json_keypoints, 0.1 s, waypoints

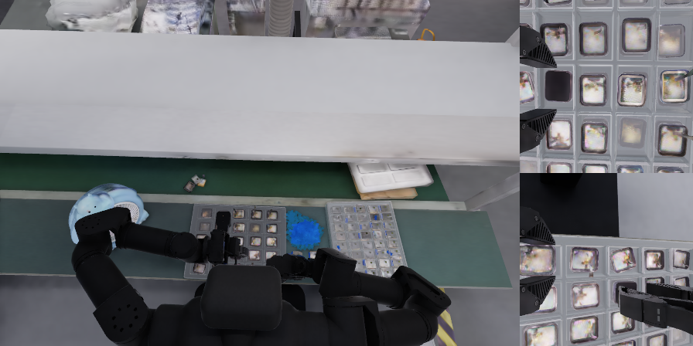R 170 -88 58, 0 45 -89, 100 -2 -1, 39. L 225 51 57, 0 -10 -100, 0 -100 10, 52. Camera 68 -34 1157, 41 0 -91, 3 -100 1
{"right": {"points": [169.8, -142.4, 165.4, 140.4, -87.9, 58.4, 199.1, -88.8, 58.0]}, "left": {"points": [225.4, 63.2, 176.2, 224.9, 15.6, 60.3, 225.1, 87.3, 53.3]}}

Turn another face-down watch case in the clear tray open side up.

{"right": {"points": [169.8, -131.4, 165.5, 145.6, -86.2, 54.3, 193.8, -86.6, 54.1]}, "left": {"points": [226.6, 50.8, 175.6, 226.7, 14.9, 55.7, 227.3, 85.7, 55.4]}}
